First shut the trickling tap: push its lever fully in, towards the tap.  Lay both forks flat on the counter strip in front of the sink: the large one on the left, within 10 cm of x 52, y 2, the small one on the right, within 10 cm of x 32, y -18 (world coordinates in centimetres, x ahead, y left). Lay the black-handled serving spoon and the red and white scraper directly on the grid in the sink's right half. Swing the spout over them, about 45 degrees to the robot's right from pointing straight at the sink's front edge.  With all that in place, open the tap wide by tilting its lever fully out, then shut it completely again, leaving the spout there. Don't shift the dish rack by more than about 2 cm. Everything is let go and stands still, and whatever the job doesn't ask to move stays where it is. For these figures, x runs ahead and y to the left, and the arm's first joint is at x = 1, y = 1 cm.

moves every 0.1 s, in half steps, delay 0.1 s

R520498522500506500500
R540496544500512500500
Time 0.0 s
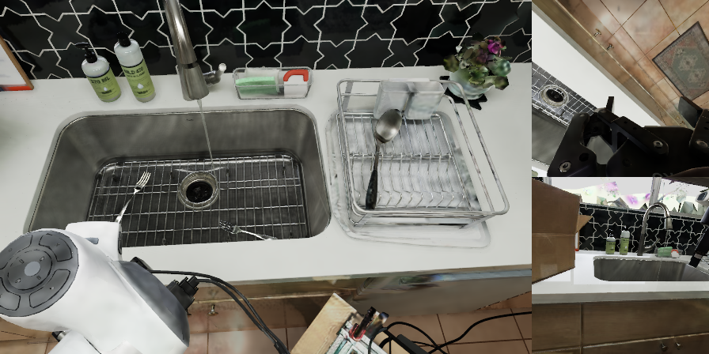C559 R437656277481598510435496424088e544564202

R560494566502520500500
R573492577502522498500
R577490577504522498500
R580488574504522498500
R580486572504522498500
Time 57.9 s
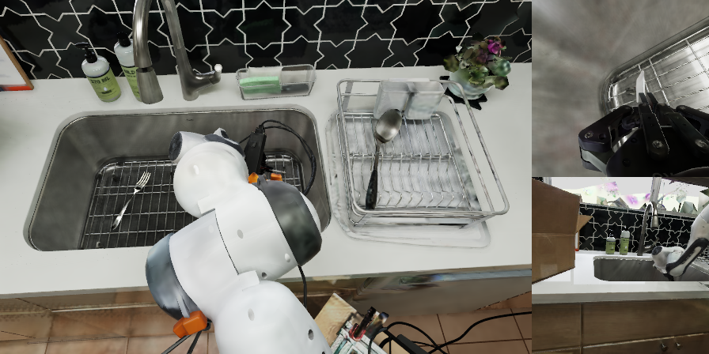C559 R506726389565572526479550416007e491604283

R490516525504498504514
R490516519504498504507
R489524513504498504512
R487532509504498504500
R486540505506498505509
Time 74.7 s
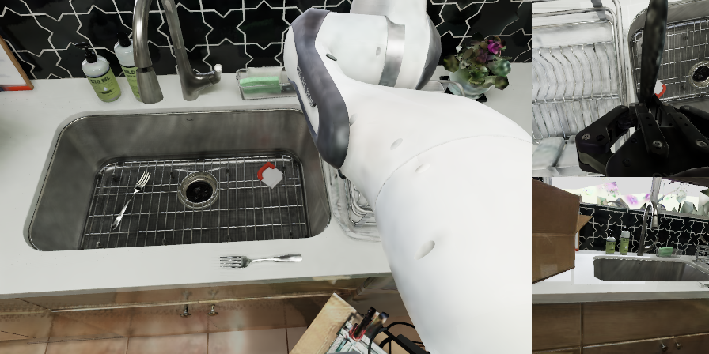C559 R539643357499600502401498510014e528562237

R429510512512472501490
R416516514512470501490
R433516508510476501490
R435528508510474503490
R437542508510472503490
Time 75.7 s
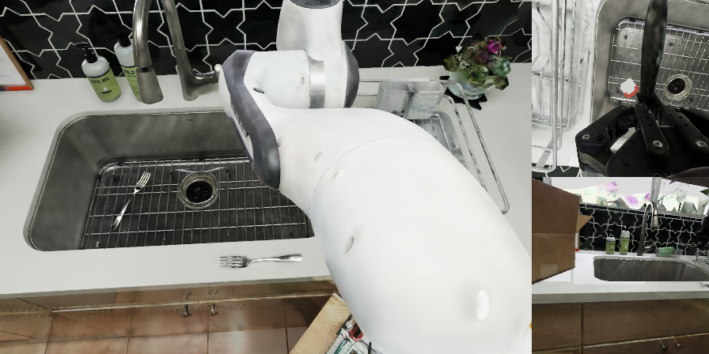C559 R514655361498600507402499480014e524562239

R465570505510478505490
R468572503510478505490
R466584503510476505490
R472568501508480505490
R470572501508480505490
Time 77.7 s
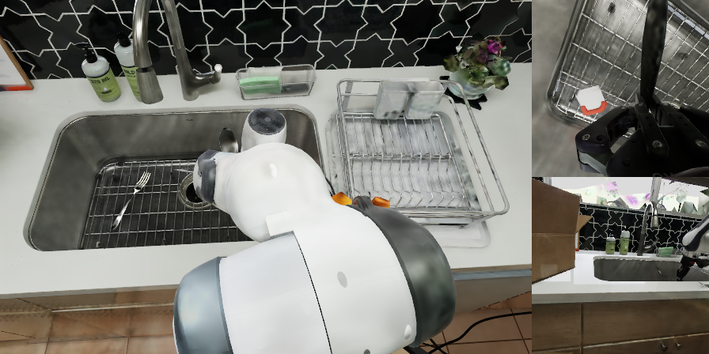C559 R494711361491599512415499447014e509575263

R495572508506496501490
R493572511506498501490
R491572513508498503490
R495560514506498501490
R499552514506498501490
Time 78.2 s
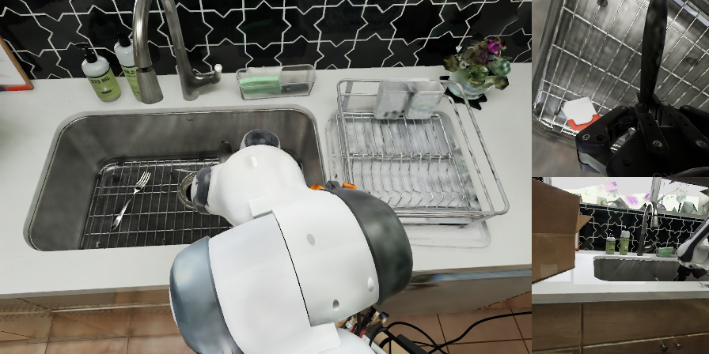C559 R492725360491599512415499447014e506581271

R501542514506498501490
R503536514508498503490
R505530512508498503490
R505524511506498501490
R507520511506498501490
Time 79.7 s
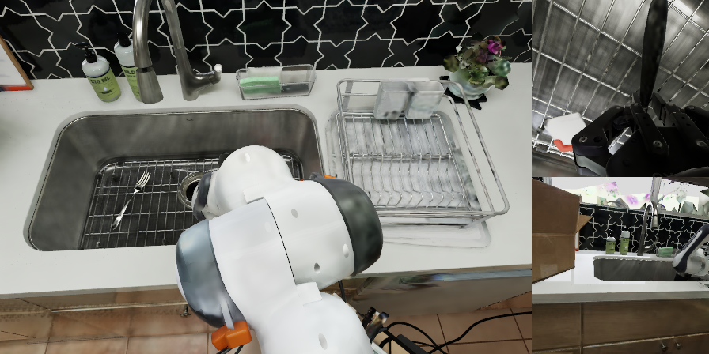C559 R490739361491599512415499447028e504590279

R508498503504498500512
hold
R500500496
R501502494
R501502494
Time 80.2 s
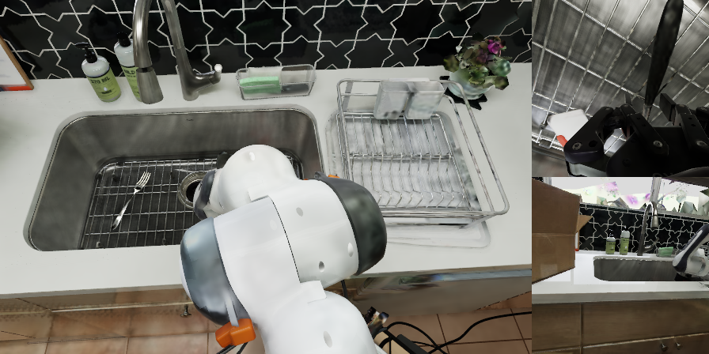C559 R491738362490598514416499446045e505590279

R502500496
hold
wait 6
R500474500
R500448500
R490434499500502500500
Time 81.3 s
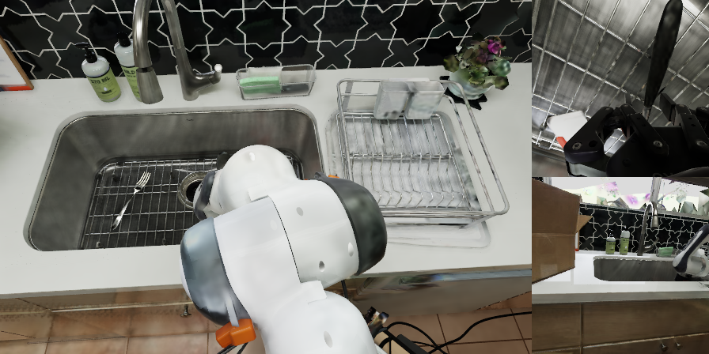C559 R491738362490598515416500446045e505589279

R482430494498504500500
R455444490494512499500
R429460489490520499500
R439478488490518499500
R430490498490520499500
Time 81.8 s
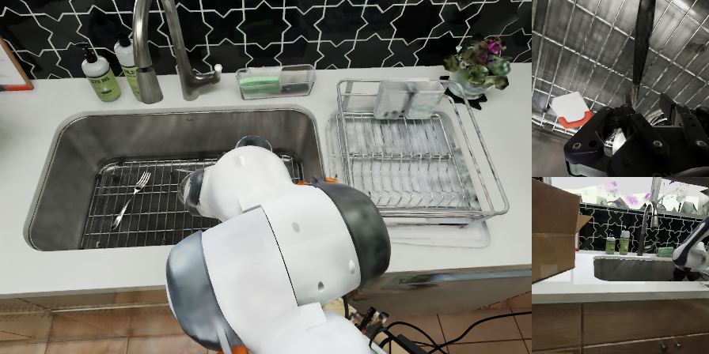C559 R485729363489598515414498450045e503585274

R429498506490522497500
R421502513490526497500
R412508516492526497496
R406514520492526497495
R408518520490528495500
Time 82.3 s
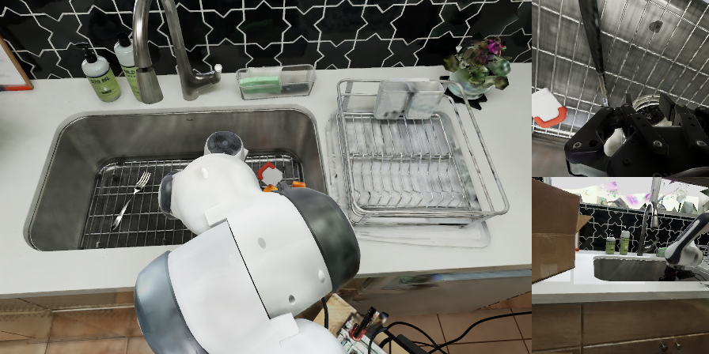C559 R469727363488598513408494461042e496586271

R408518522490528495500
R407516526490528495500
R407516526492528495500
R409516526492528495500
R409514526493528493500
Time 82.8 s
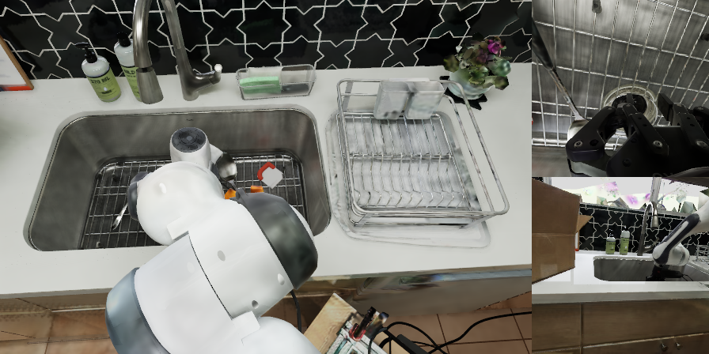C559 R450728364488599510403490477040e487591271

R407514524493528493500
R405512525493528493500
R405510523493530493500
R407508524493530493500
R407504524493530493495
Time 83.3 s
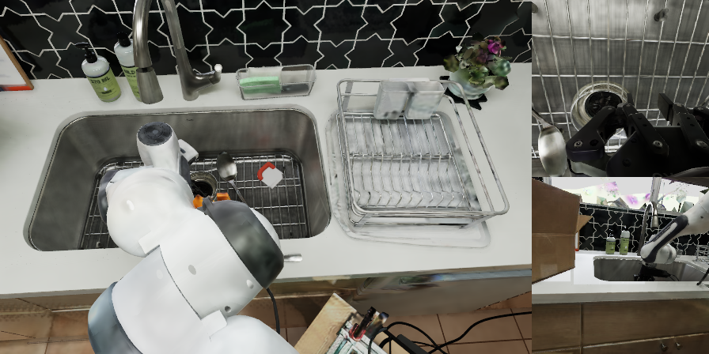C559 R432728366487599507401488493040e479599271

R405500523493530493495
R405498523493530493500
R407496524493530491500
R416496522495530491500
R428498520495526491500
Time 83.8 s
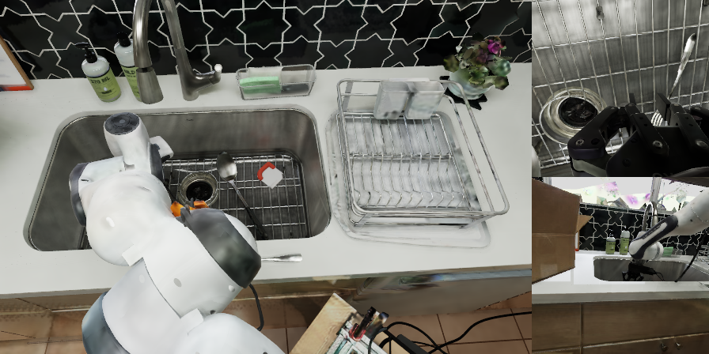C559 R414725368486599504402486511035e474607272

R440500517497522492500
R461504512497516490500
R469506511499514490500
R473506508499512490500
R475506506499512490500
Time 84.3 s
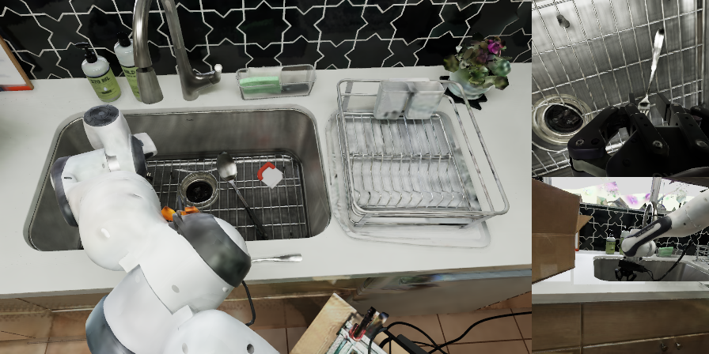C559 R404723370486599503404485522035e471613273

R478504504499510490500
R480504502499510490500
R480504502499510490500
R482506500499510490500
R486508501499508490500
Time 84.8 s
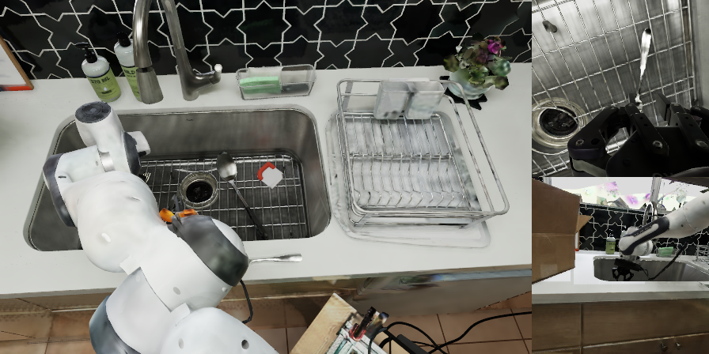C559 R400722371485599503405485527035e470617274

R492510499499506488500
R496510498499506488500
R500510498501504488500
R502510498501504490500
R502510496501504490500
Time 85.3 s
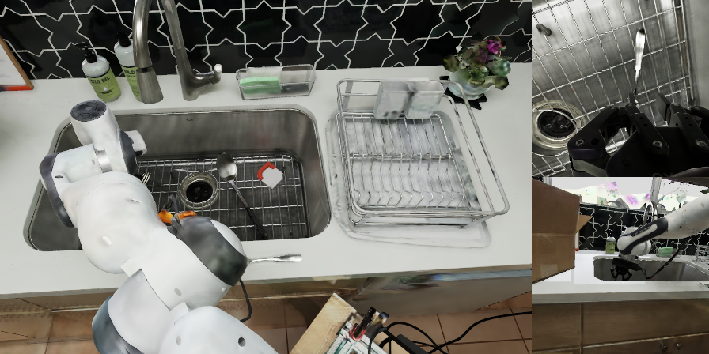C559 R398722371485599502405485528035e470619274

R502508496501504490500
R500508496501502490500
R500506498501502492500
hold
hold
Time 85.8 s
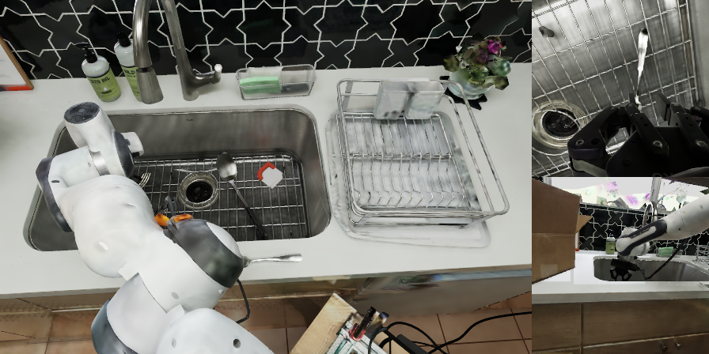C559 R398723371490599503405490530035e469621274

hold
hold
hold
hold
hold
R496524498500502502490
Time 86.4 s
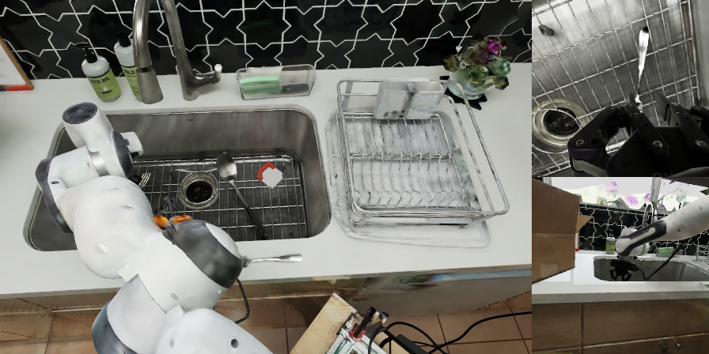C559 R398723371491600503405490530035e468622274

R494546499500504502490
R492554499500506502493
R488558503
R481552506502504504500
R479544508501502506500
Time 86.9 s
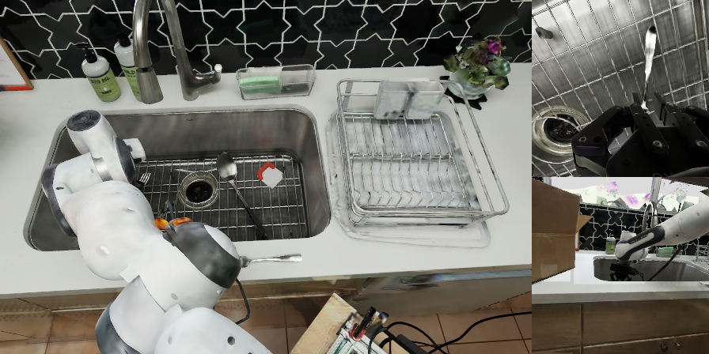C559 R399730370493600502406493532025e468625275

R479536510501502506500
R481528510501502508500
R481524510501502508500
R483522509501502508500
R483520507501502508500
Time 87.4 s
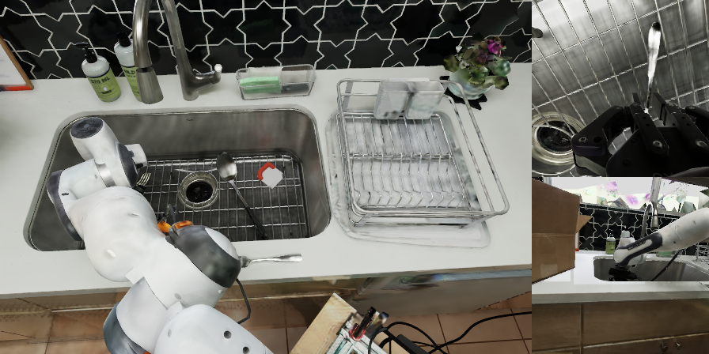C559 R399736371494600502406493533025e468631276

R483518507501502508500
R481516506501502508500
R481512506501500508500
R484510505501500508500
R484508505501500508500
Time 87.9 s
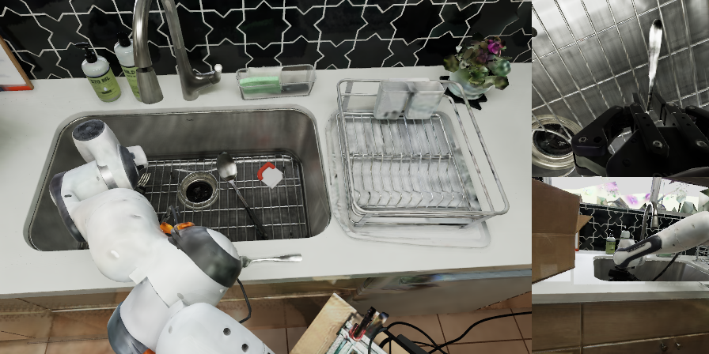C559 R398738371493600502406493533025e468633276

R486506505501502508500
R486504505501502508500
R486504505501502508500
R488504503501500506500
R492504501
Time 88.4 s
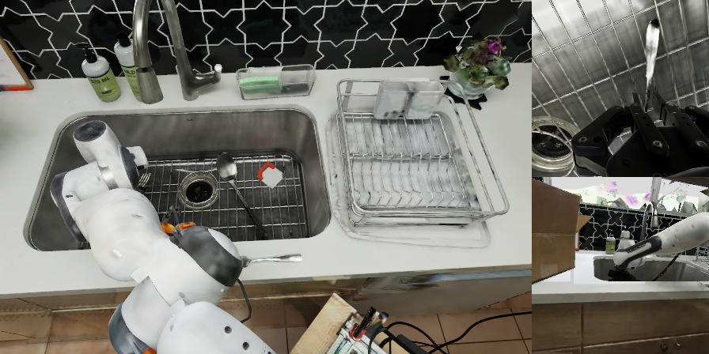C559 R397739371492600503406491533025e468634277

R494502499
hold
hold
hold
hold
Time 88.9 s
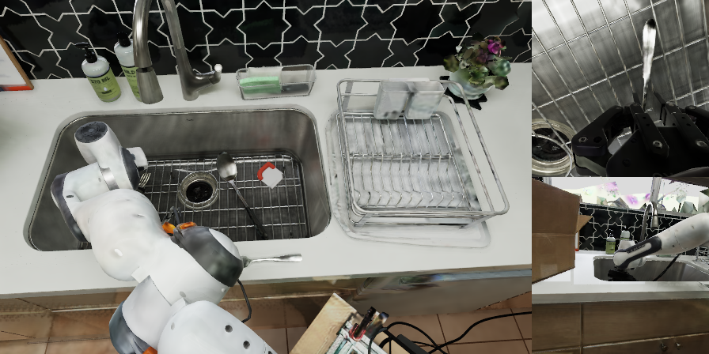C559 R396739372490599503406490533025e468634277

hold
R502502500
R502504500
R502504500500500500475
R502504500500500500475
R502502500500500500479
R502500500500500500488
R502500500500498500495
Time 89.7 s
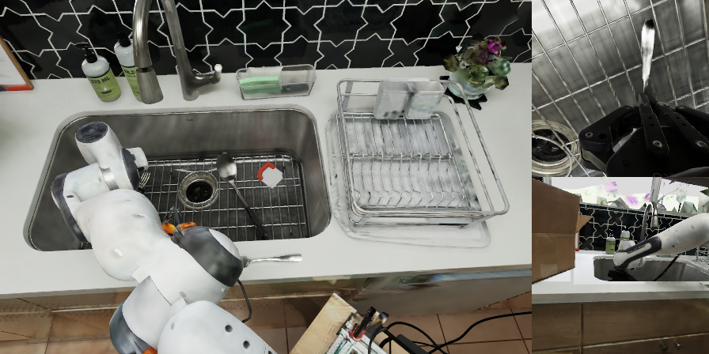C559 R396739372490599503406489534005e468634277

hold
hold
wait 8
R504472496
R507444495500502498496
R518408478500514498496
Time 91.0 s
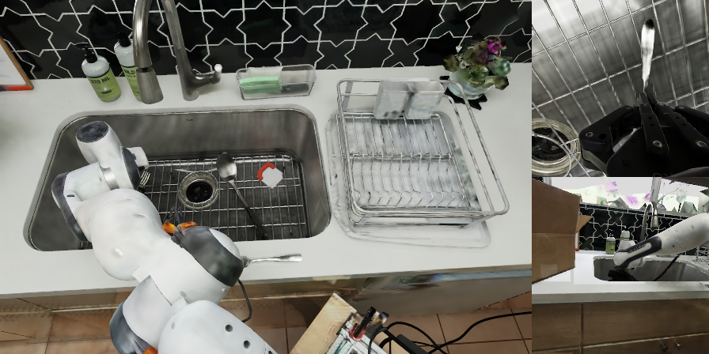C559 R397739372490599503406489532005e468633276

R528378458500524498496
R544362432498540498496
R559356409496552496496
R554394417496544498496
R561398407494548497496
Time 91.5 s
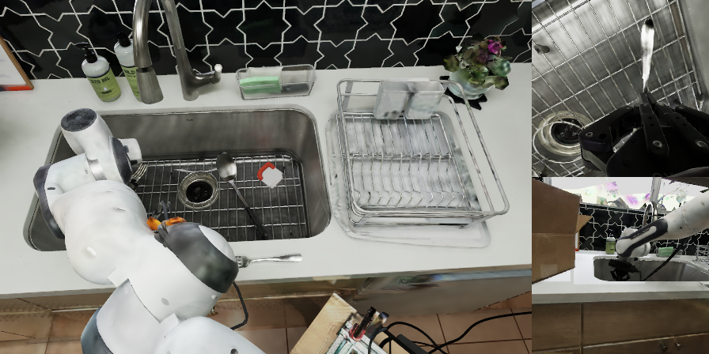C559 R398721368490599506411488544005e468615270

R567398406496554498496
R573386400496560498496
R574372394498564500496
R560400413498548500496
R561404407498548500496
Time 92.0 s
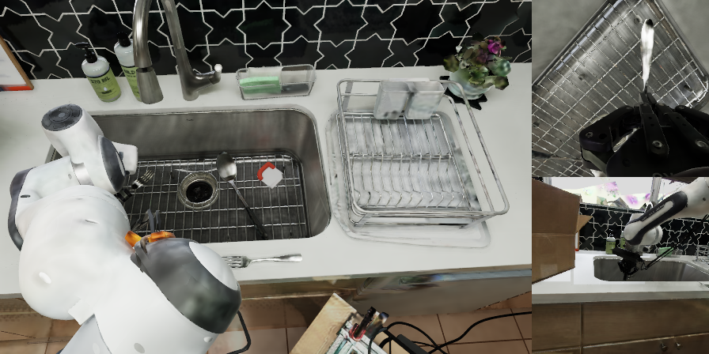C559 R406703354492599507427489567005e471594256

R565406404498552500496
R568402392500560498496
R567396378500562500496
R560408375500556502496
R557422381500552502496
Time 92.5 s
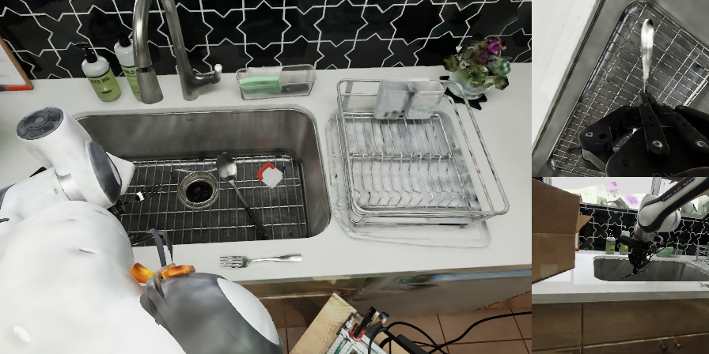C559 R414687339496599509449490586005e481578243

R554436390500548504496
R545454420500538504496
R541458423500536504496
R541456423500538504496
R542452415500540504496
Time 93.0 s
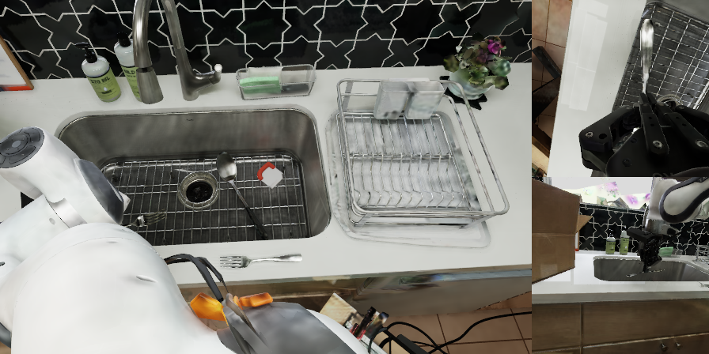C559 R420679322499600510469490595005e497567235

R532458435500532504496
R536462431500532504496
R541468429498536504496
R535474443498530502496
R528492452498526502496
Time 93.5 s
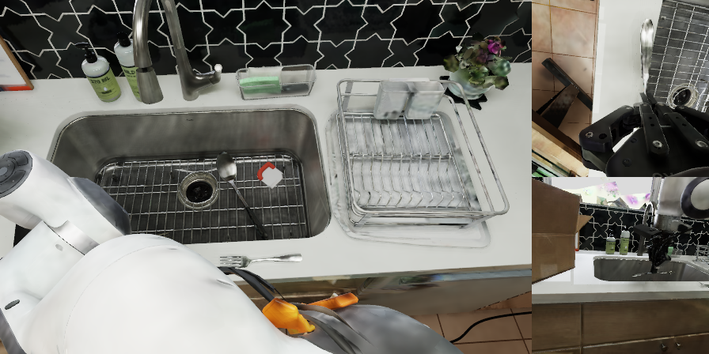C559 R424675310499599510484490598005e509563233

R525508464500522502496
R522522480502518500496
R515528491502514500496
R508524501504512502496
R503520506504512502496
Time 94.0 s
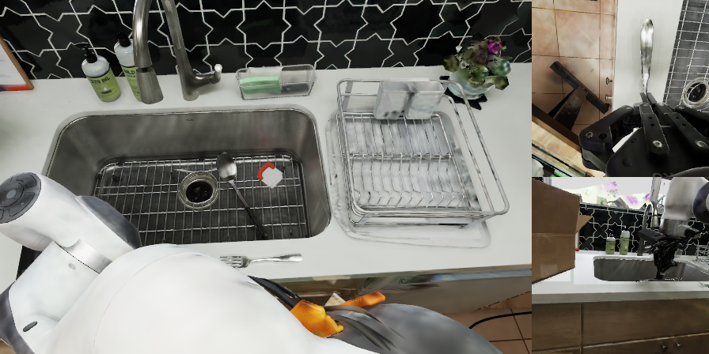C559 R427679303500600509490492599005e514562233

R501512510504512502496
R501510512504512502496
R499510512502512502496
R499508512502512502496
R499508512502512502496
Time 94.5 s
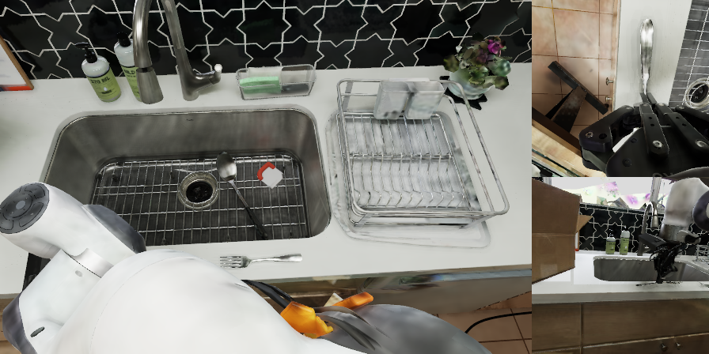C559 R427683302500600509489491599005e512562233

R499506512502512502496
R499504512502512502496
R499502512502512504496
R499502510502512502526
R501502510500512502526
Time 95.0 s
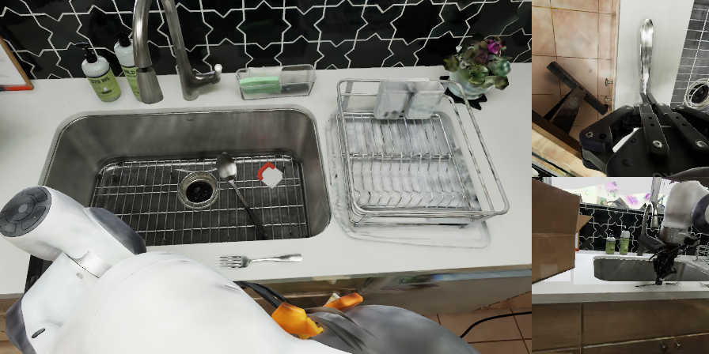C559 R427684303500600510490490599006e511562233

R501500510500512502523
R501498512500512502514
R499496512502512502506
R499494512502512502500
R499494512502510502500
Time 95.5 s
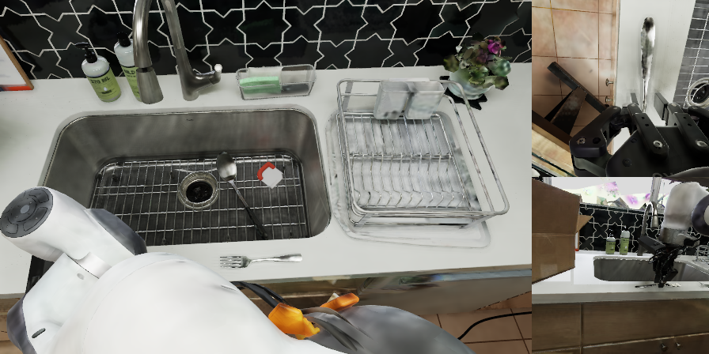C559 R427685302500600510491490599030e511562233

R501494510502508502500
R499496508
R500496504
hold
hold
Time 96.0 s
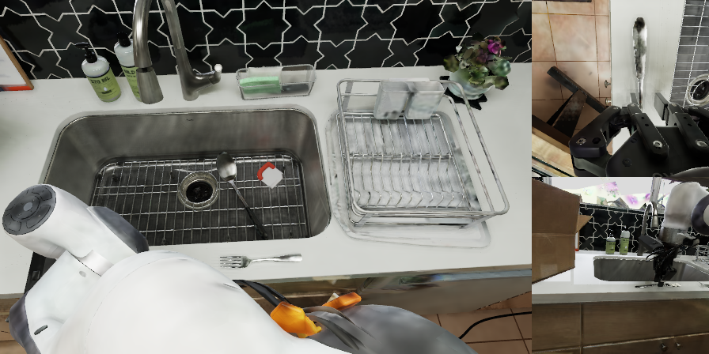C559 R427685304499599510496490599031e511562233

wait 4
R500472500
R502444500
R503418512503494492500
R506402521503490486500
R506400543508482477495
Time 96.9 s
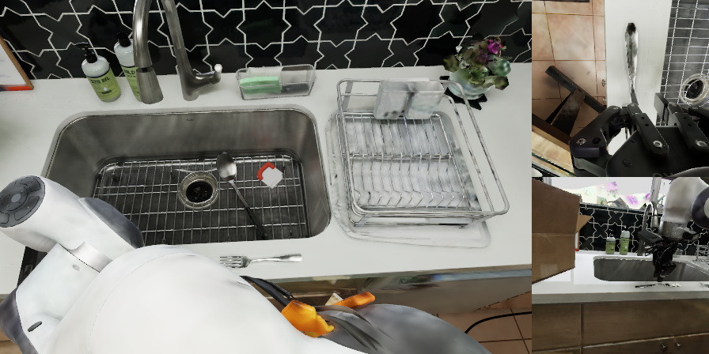C559 R427678306500599512494488599031e512562233

R504408563511474469495
R503416579514468461493
R502426589516466455500
R499432596518466453495
R497434598518464451500
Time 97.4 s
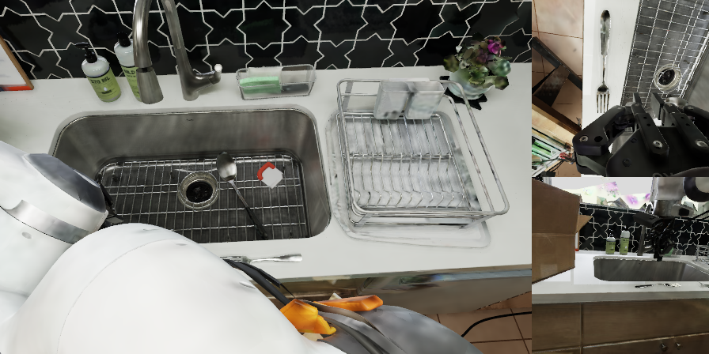C559 R428660318514597521478483596022e510563233

R495434600519464449495
R495430602517464449500
R495424604517466449495
R496420608517466451500
R498416612517466451500
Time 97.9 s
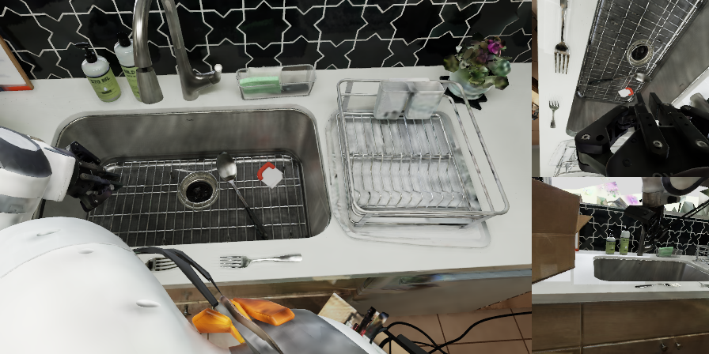C559 R428646336532587538455479587014e497567234

R498412614515466451500
R499408616515466451500
R501404621515468451500
R503400623514470453500
R503398623512472453500
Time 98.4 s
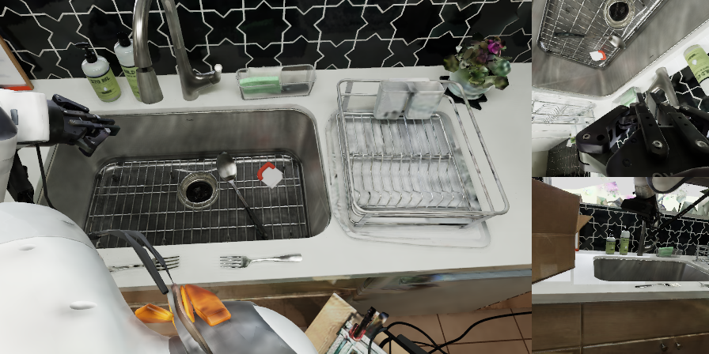C559 R428629357543572555434483573013e487572237

R503400621512472455500
R499400620512474457500
R500414606512476461500
R499426596509478467500
R512452569507482472500
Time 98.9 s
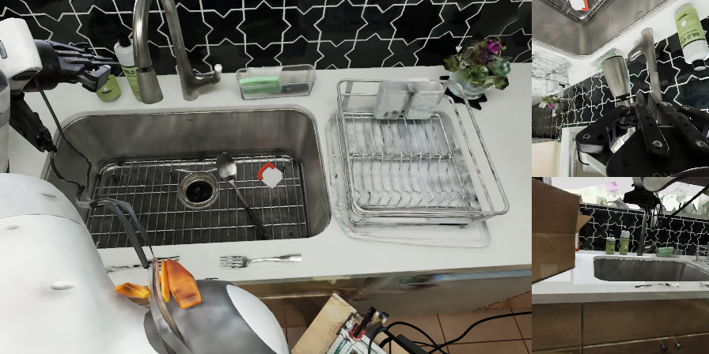C559 R432610377548557567422493562013e480578243

R524470546504486478500
R548486524501490484500
R568496508499492490500
R583506496495494491500
R592510484494494495500
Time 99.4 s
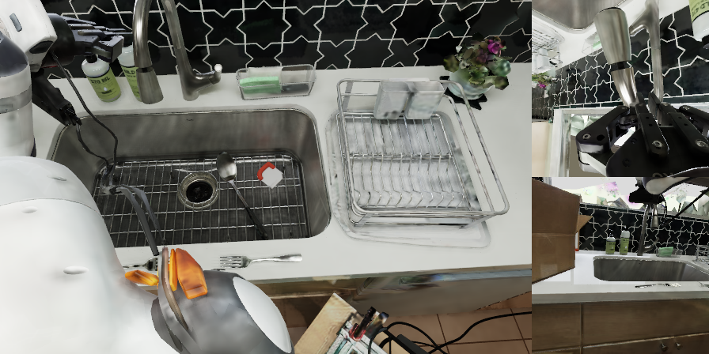C559 R439603386551549571419498559013e481578245

R596514485494496499500
R598520487494496501500
R597522495494498501500
R594524501494498501500
R589524510
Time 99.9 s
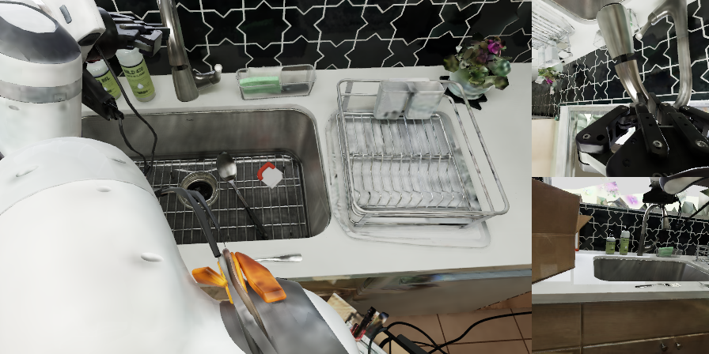C559 R457601386553549570420499561013e492571242

R585522520
R561522514496496500500
R553522517
R545520518496498498500
R542516520
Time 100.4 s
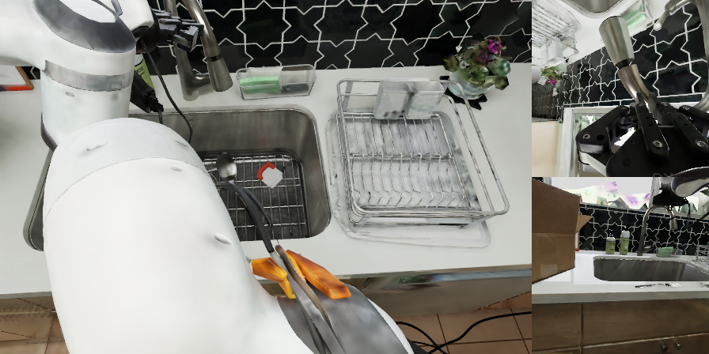C559 R471602390553550569421498562013e498568242

R533514517
R528512519496496498500
R522512518496496496500
R520510518496496496500
R518510518494496495500
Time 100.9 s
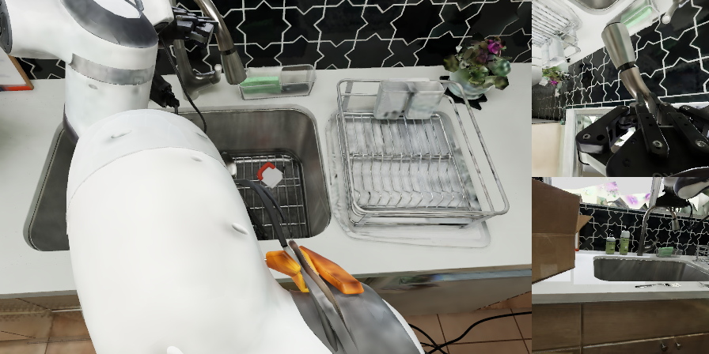C559 R477603393554550568422497563013e499568243

R516512518494494495500
R514512517494494495500
R512512519494496495500
R509512517494496495500
R505512512494496495500
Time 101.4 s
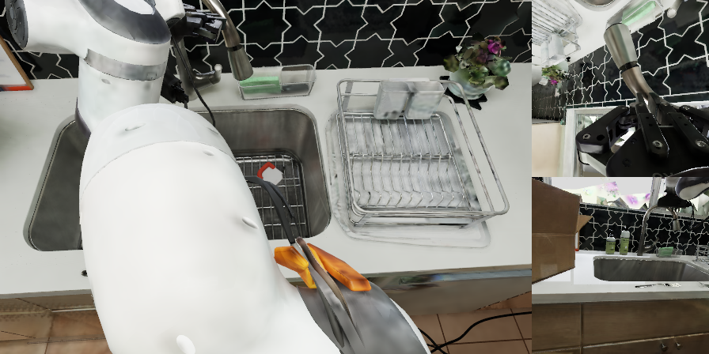C559 R481603396554550568423497563013e500568244

R499512510494494495500
R497512508494494495500
R495512508494494495500
R495510508494494495500
R497510508496496498500
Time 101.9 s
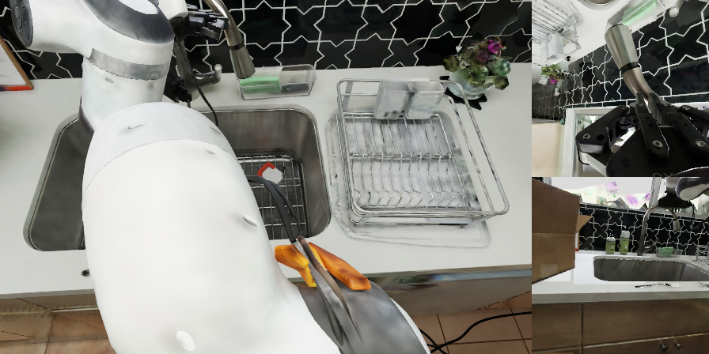C559 R481603396554550568422498563013e500568244

R497508506
R500504504
hold
hold
hold
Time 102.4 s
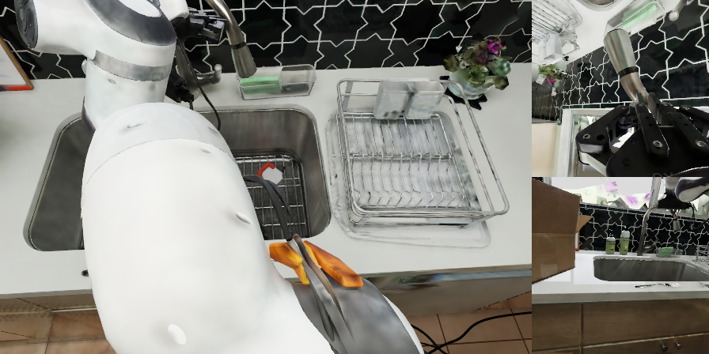C559 R481605397553550568421500561013e499569245

R500496500
R500496500
R500496500
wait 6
R479504490504506502500
R456508480510510505500
R438516476515516509505
R428524471519522512505
